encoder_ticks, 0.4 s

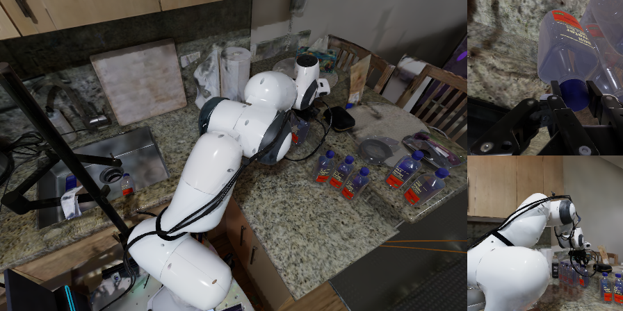R joints 21 41 0 -80 -5 142 14, 766 283 168, 34 7 -94, -20 98 0, 31. Camera 0 -207 897, 38 52 -76, 80 -60 0
2287,2520,2046,1140,1992,3662,2207,31

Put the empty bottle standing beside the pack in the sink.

2287,2348,2047,981,1993,3647,2206,0
